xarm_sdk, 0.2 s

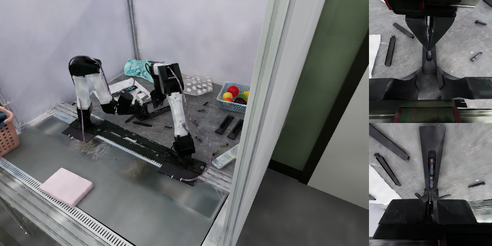R 287 21 55, 9 2 -100, -49 -87 -6, 0. L 235 47 18, 81 -46 -37, -50 -87 0, 44. Camera -712 -644 902, 70 33 -64, 43 -90 0
right.set_servo_cartesian([287.4, 20.7, 55.4, -176.7, -3.9, -29.5])
right.set_gripper_position(0)
left.set_servo_cartesian([235.2, 47.0, 18.4, 179.8, -68.2, -29.6])
left.set_gripper_position(417)

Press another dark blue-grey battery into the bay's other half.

right.set_servo_cartesian([287.3, 21.2, 47.7, -177.7, -3.3, -29.5])
left.set_servo_cartesian([235.2, 47.1, 18.4, 179.7, -68.2, -29.5])
left.set_gripper_position(0)
